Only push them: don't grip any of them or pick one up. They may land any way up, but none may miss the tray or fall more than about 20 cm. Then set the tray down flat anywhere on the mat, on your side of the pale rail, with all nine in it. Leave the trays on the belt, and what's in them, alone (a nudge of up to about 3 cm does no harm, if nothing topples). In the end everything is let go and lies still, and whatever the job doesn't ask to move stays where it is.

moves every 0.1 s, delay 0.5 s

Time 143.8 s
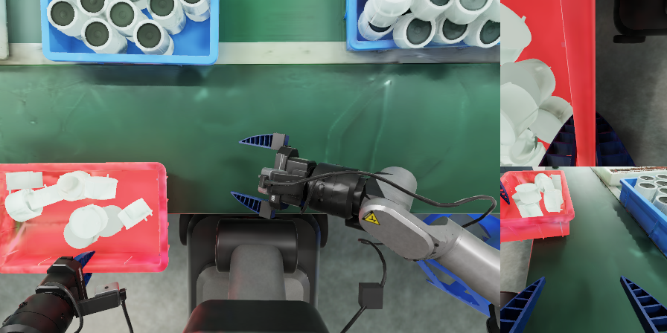C595 R496664235415550514517500599102e605602186 L412674187500597525500525403017e419570116

L500515508
L500509504
L500504503
L500502501
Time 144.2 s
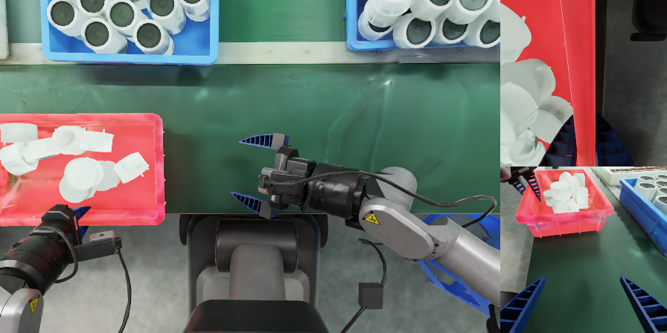C595 R496664235415550515517500599102e605602186 L410675212500596526500526404017e410588130

hold
hold
hold
L500500500500500500527
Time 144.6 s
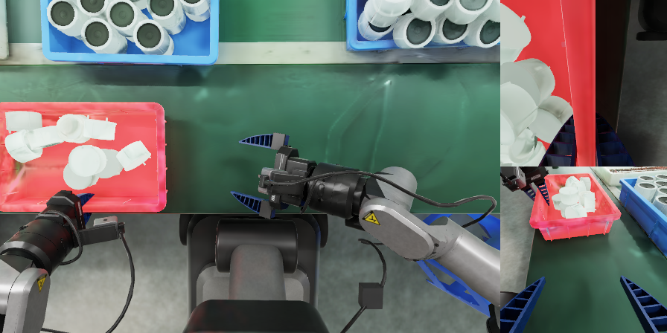C595 R496664235415550515517500599102e605602186 L410680216500596527499527404017e409593134

L500500500500500500527
L500500500500500500522
hold
hold
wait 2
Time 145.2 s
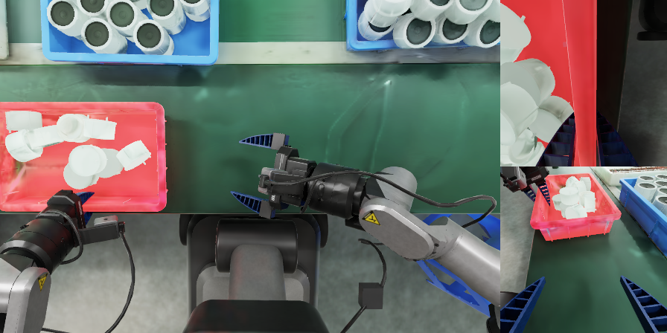C595 R496664235415550515517500599102e605602186 L410680216500596527499527404031e409593135

L500488495
L500475492
L497464491
L495459490
L490463494
L486469497
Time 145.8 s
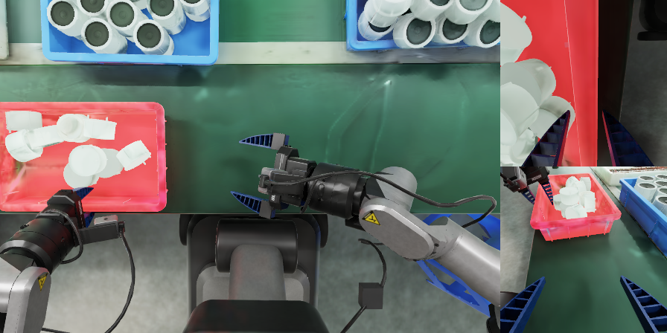C595 R496664235415550515517500599102e605602186 L410679216500596527499527404043e409592134

L490483499
L496494499
hold
hold
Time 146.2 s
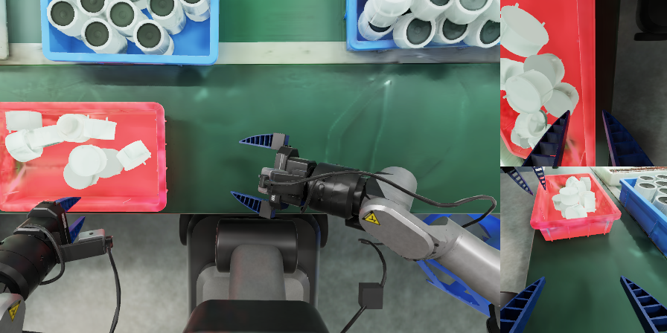C595 R496664235415550515517500599102e605602186 L410665213501596527499527404043e406584130

hold
hold
hold
hold
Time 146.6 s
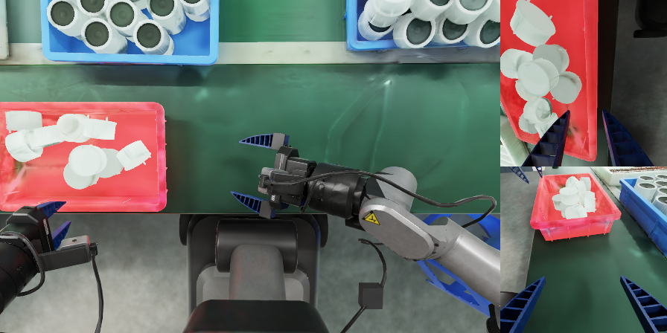C595 R496664235415550515517500599102e605602186 L407659213500596527499527404043e404579129

hold
hold
hold
hold
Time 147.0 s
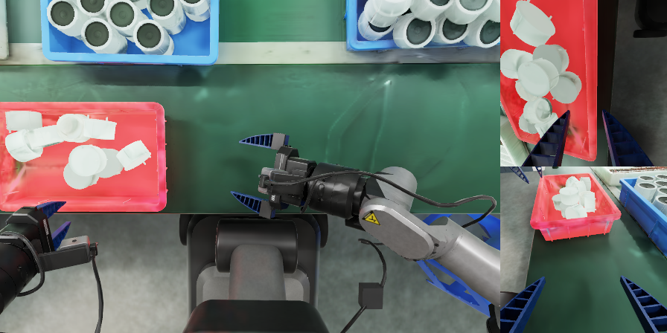C595 R496664235415550515517500599102e605602186 L407659212500596527499527404043e404579129

hold
hold
hold
hold
